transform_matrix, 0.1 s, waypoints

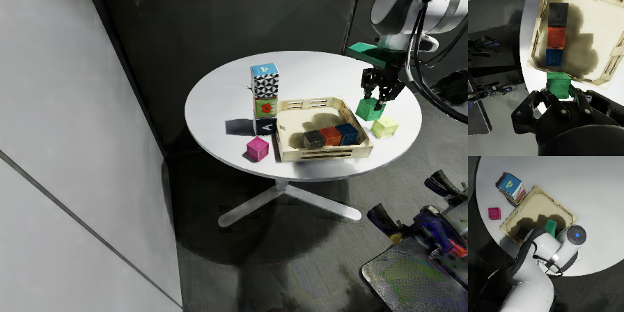R 536 -89 132, -6 11 -99, 99 -15 -7, 48. Camera 139 542 568, 66 -24 -71, -42 -90 -9
matrix: 0.154 0.986 -0.059 0.536 0.983 -0.147 0.109 -0.089 0.098 -0.075 -0.992 0.132; gripper: 0.048

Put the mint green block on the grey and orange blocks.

matrix: 0.175 0.984 -0.041 0.546 0.982 -0.171 0.084 -0.003 0.075 -0.055 -0.996 0.142; gripper: 0.008
